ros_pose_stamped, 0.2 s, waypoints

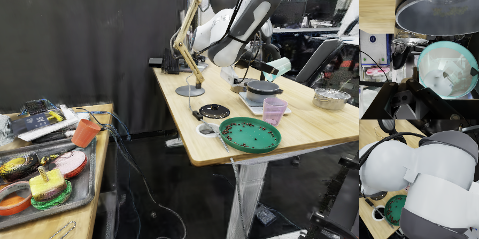R 529 -259 147, -52 -77 -37, 83 -56 0, 72. Camera 206 525 350, 65 -59 -49, -67 -74 -1
pose: {position: {x: 0.5295, y: -0.2593, z: 0.1475}, orientation: {x: 0.731, y: 0.389, z: -0.497, w: 0.262}}
gripper: {position: 0.0717}

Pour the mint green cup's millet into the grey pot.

pose: {position: {x: 0.5333, y: -0.2602, z: 0.1445}, orientation: {x: 0.729, y: 0.381, z: -0.503, w: 0.265}}
gripper: {position: 0.0600}
